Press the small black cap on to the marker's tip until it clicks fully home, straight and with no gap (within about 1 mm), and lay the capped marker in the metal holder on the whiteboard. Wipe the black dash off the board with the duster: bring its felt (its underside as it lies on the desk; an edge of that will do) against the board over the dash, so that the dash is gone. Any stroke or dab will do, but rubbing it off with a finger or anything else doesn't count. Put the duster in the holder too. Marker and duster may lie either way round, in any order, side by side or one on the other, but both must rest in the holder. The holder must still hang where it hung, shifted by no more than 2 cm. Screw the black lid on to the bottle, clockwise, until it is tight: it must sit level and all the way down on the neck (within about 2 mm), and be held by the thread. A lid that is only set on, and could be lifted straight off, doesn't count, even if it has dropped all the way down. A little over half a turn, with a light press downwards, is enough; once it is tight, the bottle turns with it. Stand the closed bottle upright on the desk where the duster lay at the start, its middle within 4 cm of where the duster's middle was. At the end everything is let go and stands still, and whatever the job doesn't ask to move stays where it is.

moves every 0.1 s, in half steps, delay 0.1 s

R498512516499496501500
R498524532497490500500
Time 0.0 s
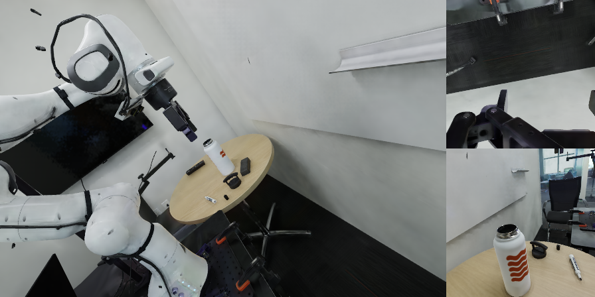C521 R452537390505600496482505598087e337478352

R495540554496484501500
R495554571494480503500
R493562578494480503500
R493566580496480504500
R495566582496480504500
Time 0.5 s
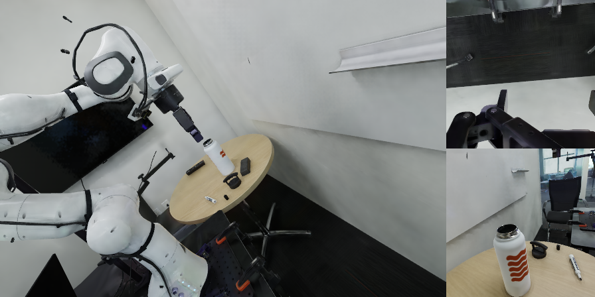C521 R451544400505600492472509595087e341475352

R495564582497480503500
R495564582497480503500
R493564580497480506500
R492564582497480506495
R492564582497480506495
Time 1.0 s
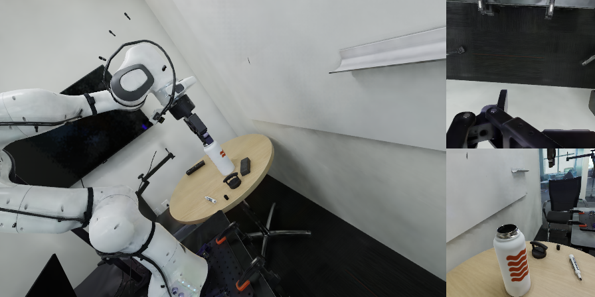C521 R450555414504599489458512590087e349471355

R493562583497480506495
R493560583497480506500
R496558586497480506500
R497556588497480506500
R497556588496480507500
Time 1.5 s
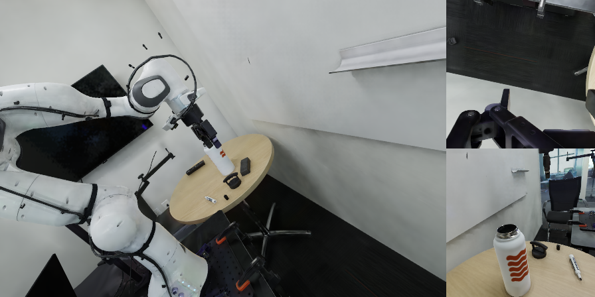C521 R448567427503599486445514583082e360466361

R497556588496480507500
R499558586496480507500
R503558585494480505500
R504558584493480504500
R506558582493478504500
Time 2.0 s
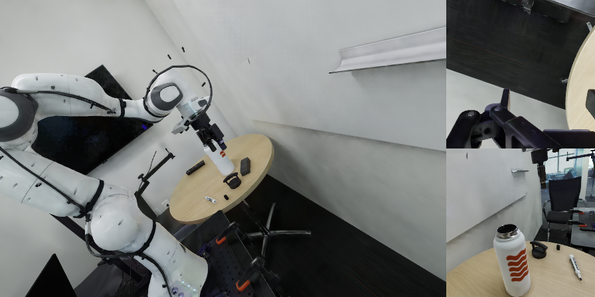C521 R446578442500599484434512574082e373464370

R504560584493478504500
R504560584493480504500
R504560586493480504495
R504560586493480504495
R506560588494480505495
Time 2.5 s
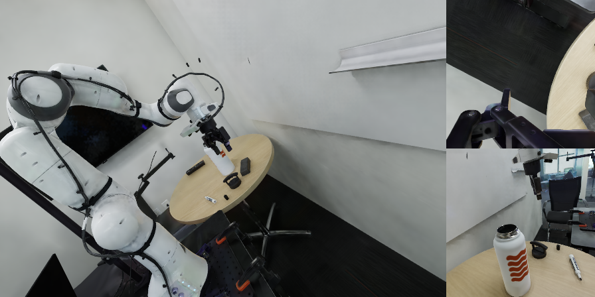C521 R445588456499598480424512563079e388465381

R506560588494480505500
R506562588494480505500
R503562588494480505500
R501562586494480505500
R501560586494480505500
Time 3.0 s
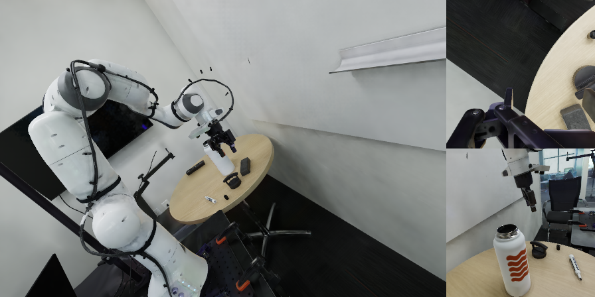C521 R444599471498597477415510552076e403471393

R502560584493480504500
R503558582491480505500
R502558581491480505500
R505558581491480505500
R505558581491478508500
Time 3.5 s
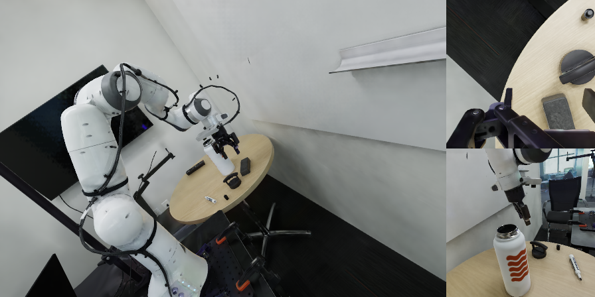C521 R442610485497597474409508540076e414482406

R506560579491476508500
R509558577491476508495
R511554570491478505495
R512544557493482504500
R514536547494484503500
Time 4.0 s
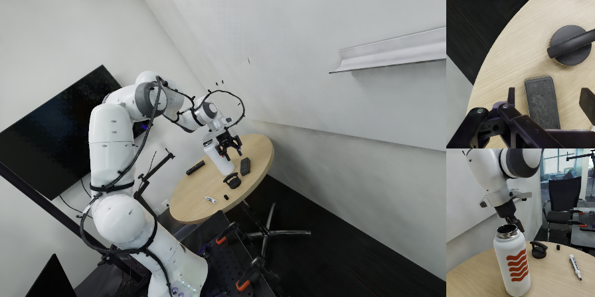C521 R440621499495596471404503529071e420495417

R514528539494484503500
R516522532493486501500
R515518527493486501500
R514512517494490500500
R514510515496490498500
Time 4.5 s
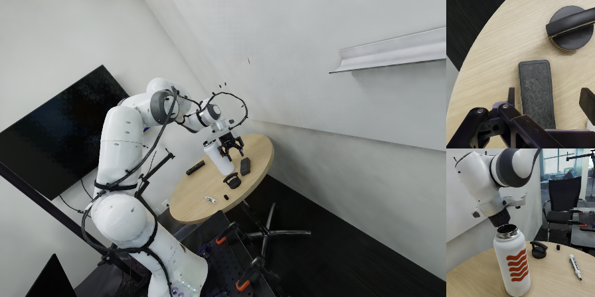C521 R440626506493595469402500522071e422504424

R514510512496488498500
R514510512494488500500
R512510510494486500500
R512512510494488500500
R512508507496490498500
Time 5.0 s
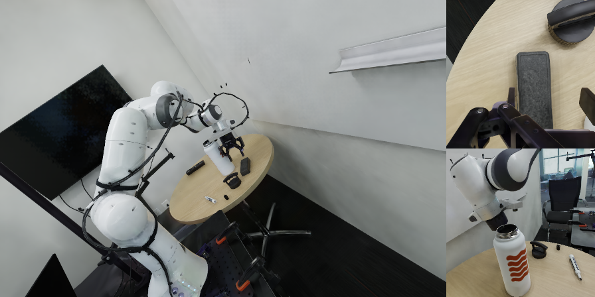C521 R440628509493595468402499518071e422508426

R514506503496492498500
R514502498494494497500
R513500496496494496500
R513498496496494496500
R513498496496494496500
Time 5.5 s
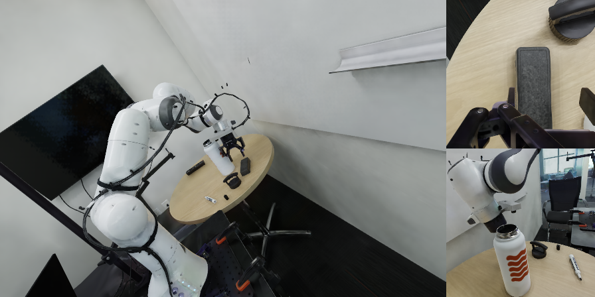C521 R440629510493594467401498516071e422511427

R510498496
R507500496
R503500497
hold
hold
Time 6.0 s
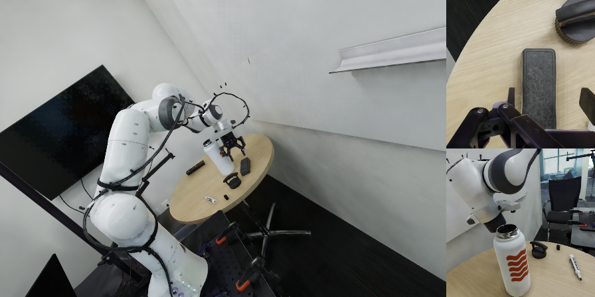C521 R441629510495594466401500513071e421511428

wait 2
R501518501
R504536502
R504550502
R504554504
R504550510
R504540513
R502528514
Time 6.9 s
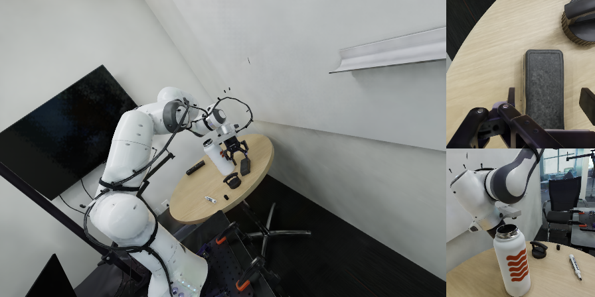C521 R442636508495593464401500513071e422515430

R502522514
R501520513
R501522513
R501518510
R501518510
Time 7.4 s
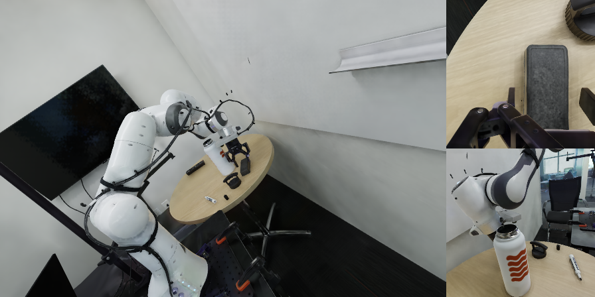C521 R442640509495593464401500513071e422518431

R501518510
R501514510
R501510510
R501508510
R501506510
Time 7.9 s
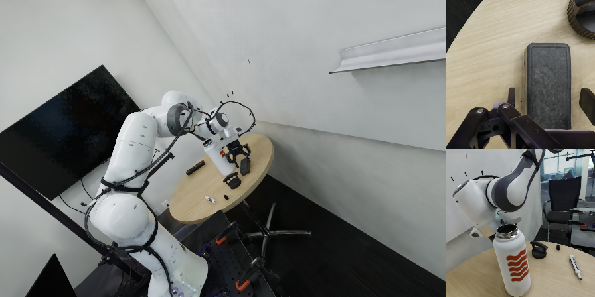C521 R442642509495593464401500513071e422519431

R501504507504502499460
R500504506503502500460
R499502501501502501460
R499502499500502500460
R499500499500502500460
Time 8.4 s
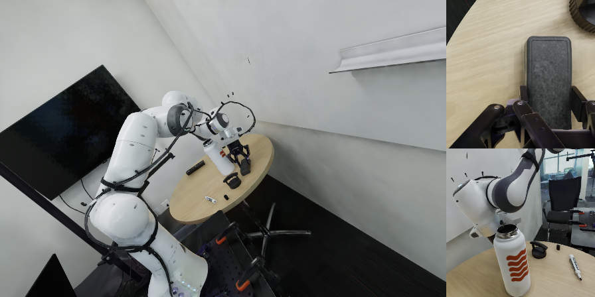C521 R443642510495594466401500513046e422520431

R499500499500502500460
R499500499500502500460
R499500499500502500460
hold
hold
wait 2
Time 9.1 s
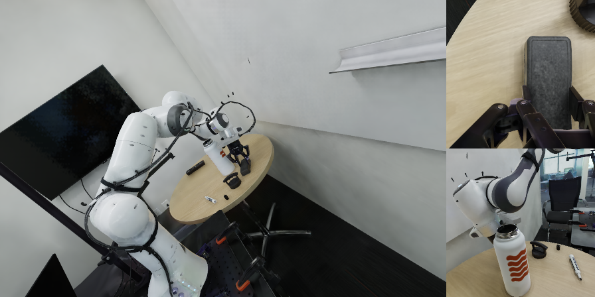C521 R443642510495594466401500513043e422520431

hold
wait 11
R499470499
R501440499501500499490
R519404496503502486490
R534376493505504473490
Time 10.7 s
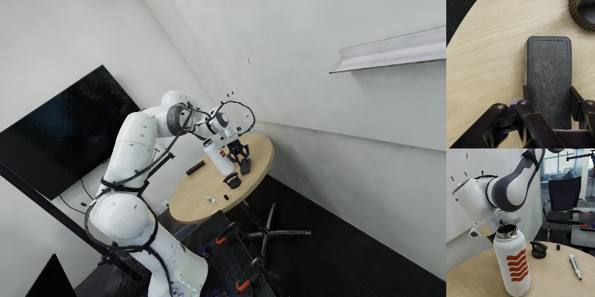C521 R443640511496594467401501514043e422518431

R551360485507506458490
R566358479509504448490
R573362475510504441490
R573368475512504440490
R571370477515504440490
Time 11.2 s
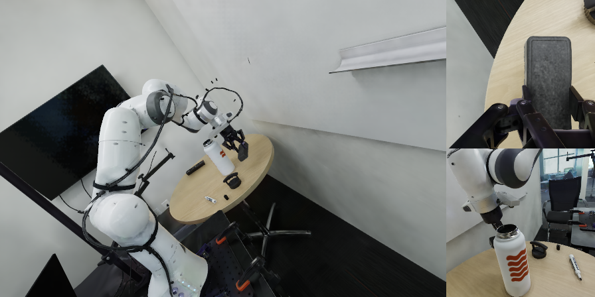C521 R453619512517595473405523521043e417502425

R571372477516504441490
R570370478519504441490
R570368481520504443490
R568368482522502444490
R567368484523502446490
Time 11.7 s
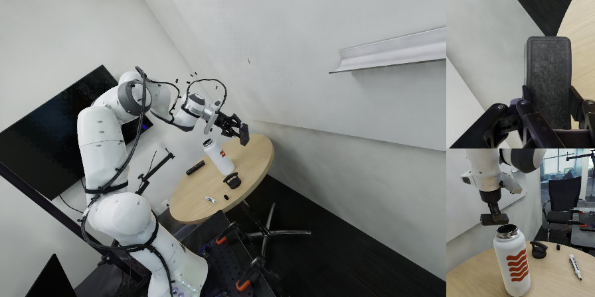C521 R467598510547586482419551530043e408488418

R567368487526500446490
R565366488527500447490
R564366489527498447490
R563366491530498447490
R561366492530496447490
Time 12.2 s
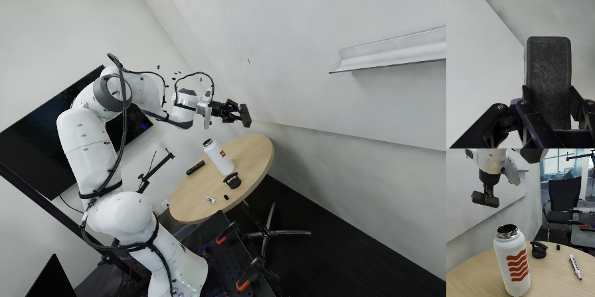C521 R481576508572569493439567542043e402480410

R560366493531494449490
R558364498533494450490
R558364500533492450490
R556364510533492453490
R556366519533490453490
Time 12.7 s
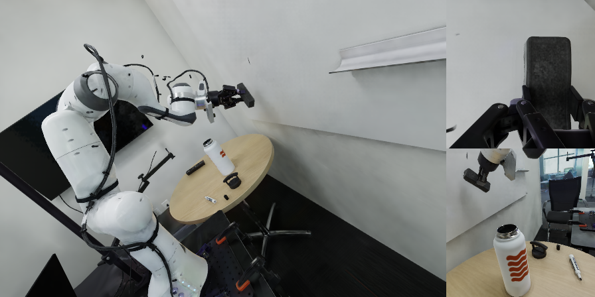C521 R494555507589545505460573556043e399474403

R554386523525490463490
R552408523518492472490
R552430523510494482490
R554438526506494486490
R553436519503494489490
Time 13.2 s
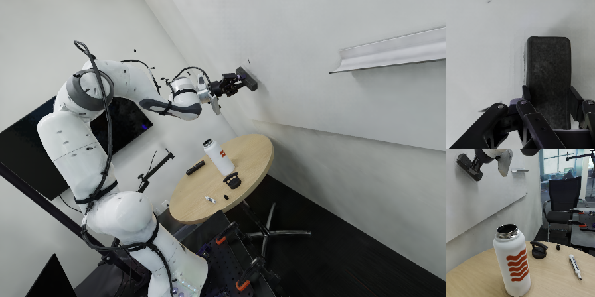C521 R503542507595529512471570565043e399473400

R552434509502494490490
R545426496499496490490
R537418481497494491490
R532408470496494490490
R534398457496496490490
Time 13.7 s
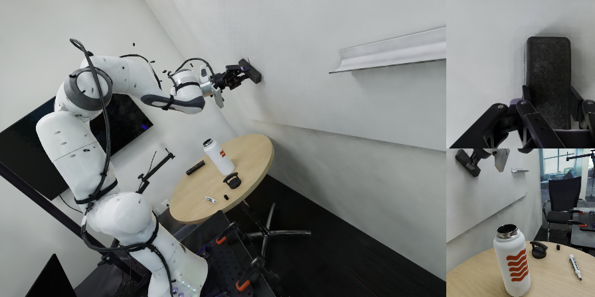C521 R510536505595528514470568567043e400472398

R537394446496498490490
R539392439493498490490
R534408425493500490490
R528426413495500491490
R520446407495500491490
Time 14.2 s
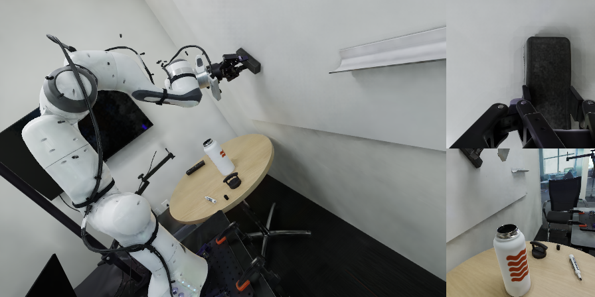C521 R514525495595528515470568567043e398469390

R511460415495498491490
R498468431495496491490
R491470459495496491490
R488468470496496490490
R492466477496496490490
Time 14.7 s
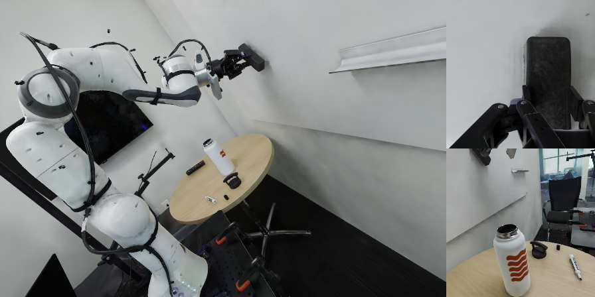C521 R517523481595528513471569567043e394466381

R495466477497496491490
R499466479497496491490
R501466480499496490490
R501464483499496490490
R499466484499496490490
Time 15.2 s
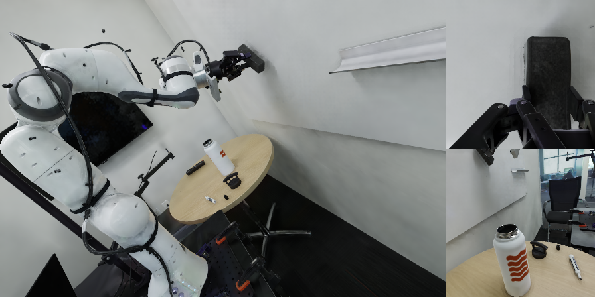C521 R516523476595528513470569566043e392465378

R499464484496496490490
R500464492496496490490
R502464496498496489490
R501464501498496489490
R503464503499496490490
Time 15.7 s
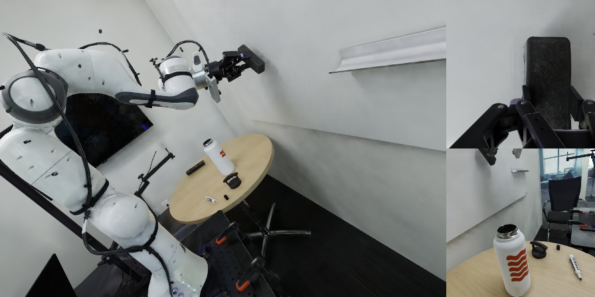C521 R515523473595528513470569566043e391464376

R504464504497496491490
R504464504497496491490
R503468506497496491490
R503476506499498493490
R503486506
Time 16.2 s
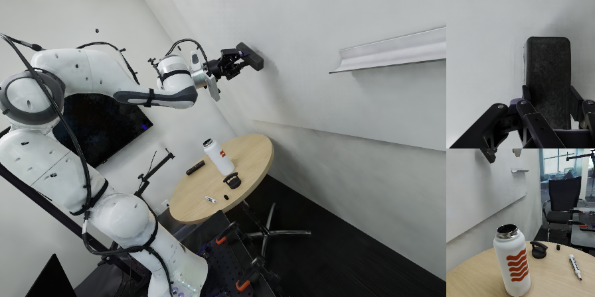C521 R515520473596525514472570565043e390464375

R503496506
R503500506
R503500506
R504500504
R504502504
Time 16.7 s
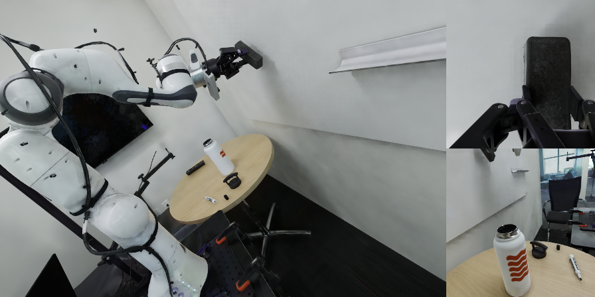C521 R515518473596524515472571565043e390464375

R504502502
R504504502
R504504502
R504504502
hold
hold
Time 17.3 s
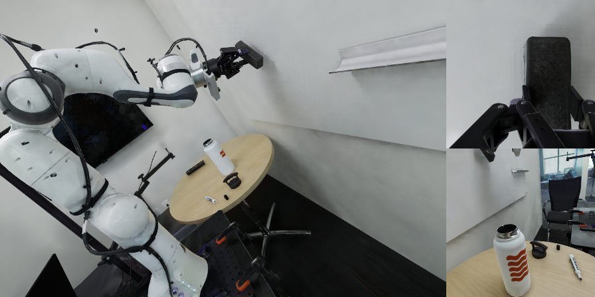C521 R516519474596524515472571565043e390464375

hold
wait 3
R505500482494498503490
R511502462491498505490
R520504437484498509490
R524508417478496512490
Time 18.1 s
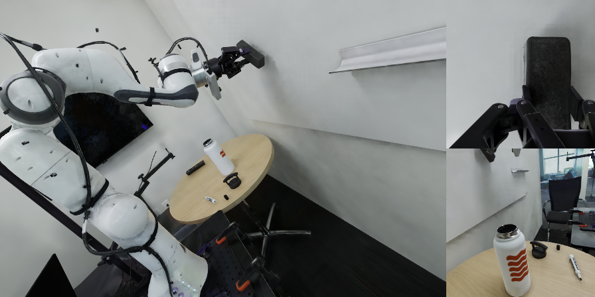C521 R518519472596524513473572564043e390464375

R521508403477496513490
R516510397477496516490
R509512396478494518490
R506512398477494519490
R505512400480494519490
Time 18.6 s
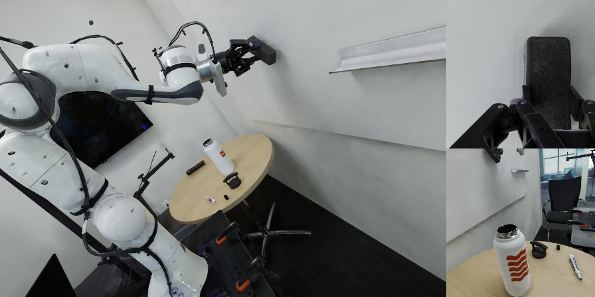C521 R526520456595531510469578554043e390464371

R505512400480494519490
R505514403480492519490
R506514404480492519490
R506512404480492519490
R507512405481492518490
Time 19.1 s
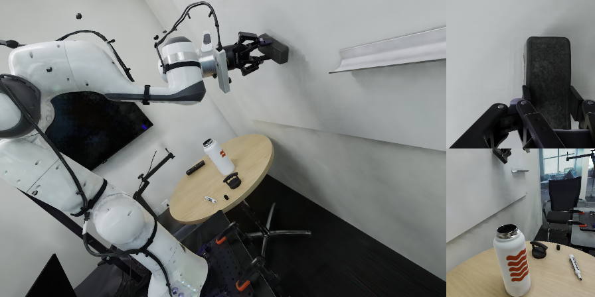C521 R532522438592540506461582542043e388463366

R507510408481490518490
R507510408482490516490
R509510410482490516490
R509510410484490518490
R510510411484488518490
